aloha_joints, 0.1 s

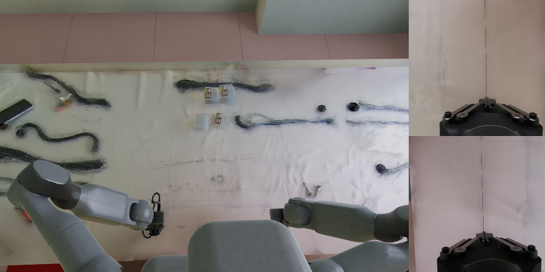R joints 36 17 -123 120 22 -38 -23, 229 -320 17, 0 0 -100, 100 0 0, 0. L joints -32 -49 125 -118 -55 27 -5, 230 173 18, 0 -21 -98, -100 1 0, 0. Camera 58 22 1312, 42 -3 -91, -3 -100 2
[-0.566, -0.858, 2.182, -2.062, -0.953, 0.471, -0.082, 0.00, 0.623, 0.302, -2.141, 2.094, 0.386, -0.666, -0.398, 0.00]

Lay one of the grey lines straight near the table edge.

[-0.565, -0.857, 2.181, -2.063, -0.960, 0.472, -0.088, 0.15, 0.627, 0.300, -2.142, 2.093, 0.383, -0.664, -0.402, 0.15]
